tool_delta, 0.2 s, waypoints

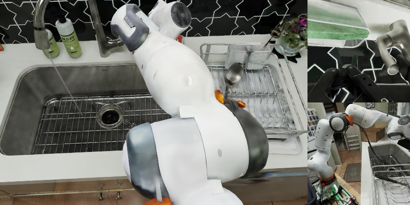R -79 632 716, -44 71 55, -87 -18 -45, 64. Camera 764, -1 84 54, 100 1 0

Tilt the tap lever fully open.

R491489509499499500500
